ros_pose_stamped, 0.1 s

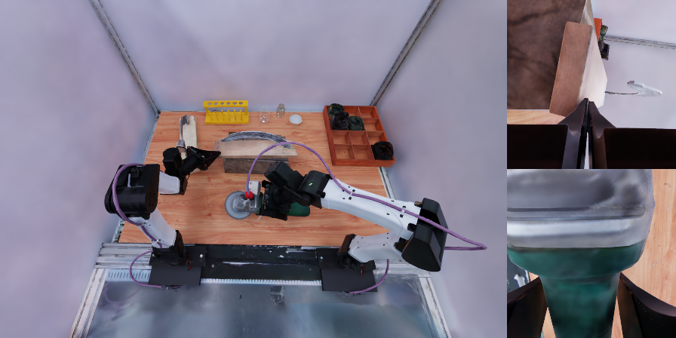R 152 -40 139, 9 50 -86, 100 -8 6, 63. L 391 189 125, 79 -57 -20, 16 -12 98, 0. Camera -116 13 857, 51 2 -86, 2 -100 -2
right_pose: {position: {x: 0.1519, y: -0.0398, z: 0.1391}, orientation: {x: -0.702, y: -0.662, z: -0.212, w: 0.156}}
right_gripper: {position: 0.0628}
left_pose: {position: {x: 0.3906, y: 0.1889, z: 0.1248}, orientation: {x: 0.691, y: 0.353, z: 0.289, w: 0.561}}
left_gripper: {position: 0.0000}

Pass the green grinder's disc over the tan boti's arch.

right_pose: {position: {x: 0.1377, y: -0.0302, z: 0.0950}, orientation: {x: -0.686, y: -0.681, z: -0.178, w: 0.184}}
right_gripper: {position: 0.0215}
left_pose: {position: {x: 0.3819, y: 0.1896, z: 0.0968}, orientation: {x: 0.710, y: 0.382, z: 0.252, w: 0.534}}
